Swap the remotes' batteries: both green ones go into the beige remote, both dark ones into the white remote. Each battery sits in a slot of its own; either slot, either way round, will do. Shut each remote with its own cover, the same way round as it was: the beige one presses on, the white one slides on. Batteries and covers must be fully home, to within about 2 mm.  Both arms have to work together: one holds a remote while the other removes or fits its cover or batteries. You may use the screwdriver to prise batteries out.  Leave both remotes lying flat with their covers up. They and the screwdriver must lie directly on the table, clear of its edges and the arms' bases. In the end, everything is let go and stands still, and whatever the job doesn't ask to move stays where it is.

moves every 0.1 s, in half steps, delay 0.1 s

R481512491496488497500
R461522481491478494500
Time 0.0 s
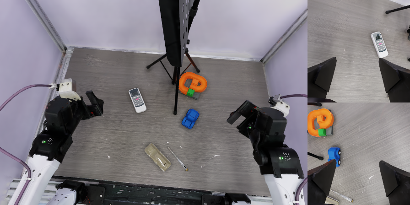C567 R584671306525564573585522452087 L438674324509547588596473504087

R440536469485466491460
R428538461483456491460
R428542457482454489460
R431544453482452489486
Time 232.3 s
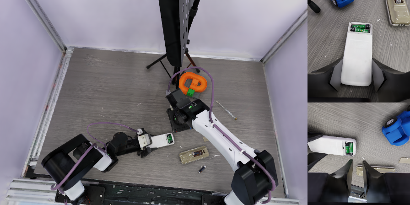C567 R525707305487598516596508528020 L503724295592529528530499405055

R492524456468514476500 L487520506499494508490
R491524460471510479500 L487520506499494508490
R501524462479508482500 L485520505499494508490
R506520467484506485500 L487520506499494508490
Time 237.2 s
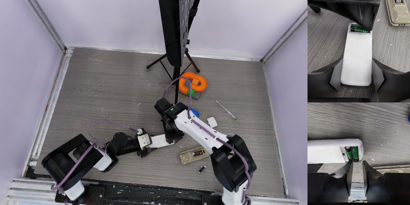C567 R522722296501600498598499518020 L503724295592529528530499405055

R495504505 L487520506499494508490
R495504505 L487520506499494508490
R495504505 L487520506499494508490
R495504505 L487520506499494508490
R495504505 L487520506499494508490
R495504505 L487520506499494508490
R495504505 L487520506499494508490
R495504505 L487520506499494508490
R495504505 L487518506499494508490
R495498505 L487520506499494508490
R495494507 L487520506499494508490
R496494511 L487520506499494508490
R497494518502498502500 L487520506499494508490
R497494518 L487520506499494508490
R497494516 L487520506499494508490
R493496515 L487520506499494508490
R494498513 L487520506499494508490
R493502515 L487520506499494508490
R493504515 L487520506499494508490
R493504515 L487520506499494508490
R494504513 L487520506499494508490
R494504513 L487520506499494508490
R493504515 L487520506499494508490
R493504515 L487520506499494508490
R493504515 L487520506499494508490
R493504515 L487520506499494508490
R494504513 L487520506499494508490
R493504515 L487520506499494508490
R493504515 L487520506499494508490
R493504515 L487520506499494508490
R493504515 L487520506499494508490
R494504513 L485520505499494508490
R493504515 L487520506499494508490
R493504515 L487520506498494510490
R495496505 L487520506499494508490
R497488495500498500500 L487520506499494508490
R494486501502496502500 L487520506499494508490
R492484509502496502500 L485520505499494508490
R492484509 L487520506499494508490
R492484509502496502500 L487520506499494508490
R492484509 L487520506499494508490
R492484509 L487520506499494508490
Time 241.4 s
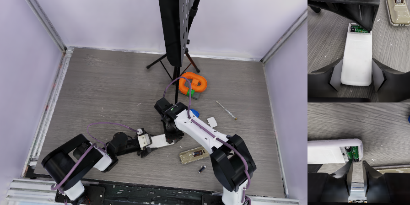C567 R522722297501600498598499518020 L503724295592529528530499405055

R495486505 L487520506499494508490
R500484498 L487520506499494508490
R503486492 L487520506499494508490
R506488491 L487520506499494508490
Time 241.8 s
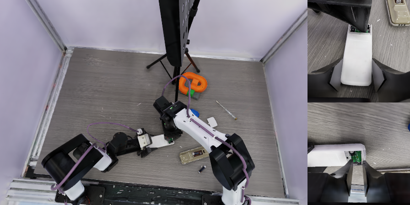C567 R521722299499600500598501518020 L503724295592529528530499405055

R506490491 L487520506499494508490
R506490491 L487520506499494508490
R505490493 L487520506499494508490
R503490492 L487520506499494508490
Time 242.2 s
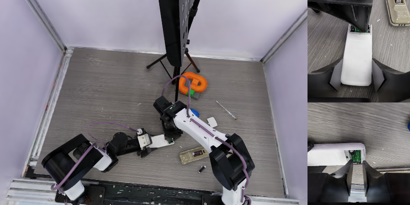C567 R521722299500600500598500519020 L503724295592529528530499405055

R503492494 L487520506499494508490
R500492498 L487520506499494508490
R498494500 L487520506499494508490
R498494500 L487520506499494508490
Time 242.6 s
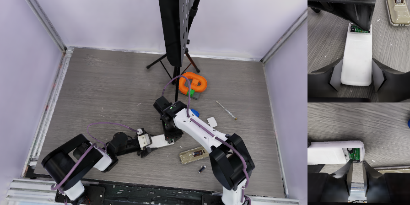C567 R522721298501600498598499519020 L503724295592529528530499405055

R498494502 L487520506499494508490
R498494502 L487520506499494508490
R498494502 L487520506499494508490
R498496500 L487520506499494508490
L487520506499494508490
L487520506499494508490
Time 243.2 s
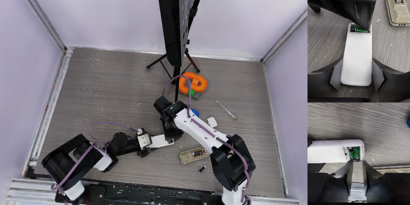C567 R521720298500600499598500519020 L503724295592529528530499405055

L487520506499494508490
L487520506499494508490
L485520505498494510490
R500506500 L487520506499494508490
R500508500 L487520506499494508490
R500512500 L487520506499494508490
R500514500 L487520506499494508490
R500516500 L487520506499494508490
R500520498 L487520506499494508490
R503520496 L487520506499494508490
R503520496 L487520506499494508490
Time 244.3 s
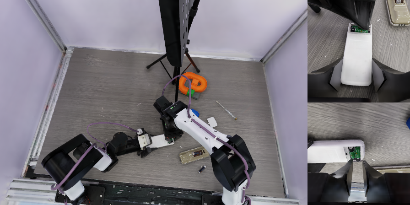C567 R521720298500600500598500519020 L503724295592529528530499405055

R505518495 L487520506499494508490
R505518493 L487520506499494508490
R505518493496500497480 L487520506499494508490
R505518493496500497480 L487520506499494508490
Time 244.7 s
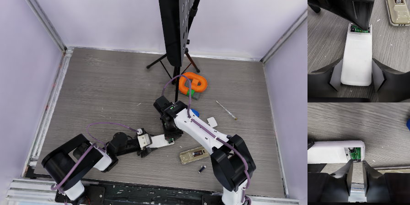C567 R521721298499600500598501519017 L503724295592529528530499405055

R505516495498500498487 L487520506499494508490
R503514496 L487520506499494508490
R503510496 L487518506499494508490
R502510498 L487520506499494508490
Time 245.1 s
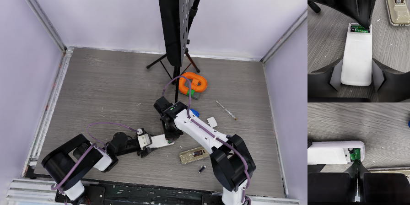C567 R521722298500600500598501519000 L503724295592529528530499405055

R502506500 L487520506499494508490
R502504500 L487520506499494508490
L487520506499494508490
L487520506499494508490
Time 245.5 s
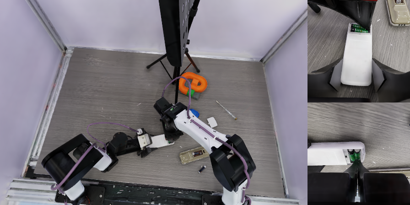C567 R521722298499600500598501519000 L503724295592529528530499405055

L487520506499494508490
L487520506499494508490
L487520506499494508490
L487520506499494508490
L487520506499494508490
L487520506499494508490
L487520506499494508490
L487520506499494508490
L487520506499494508490
L487520506499494508490
L487520506499494508490
R500494502 L487520506499494508490
R500486502 L487520506499494508490
R498478510500500500527 L487520506499494508490
R496472520500502500527 L487520506499494508490
R493472529500500502524 L487520506499494508490
R490474531 L487518506499494508490
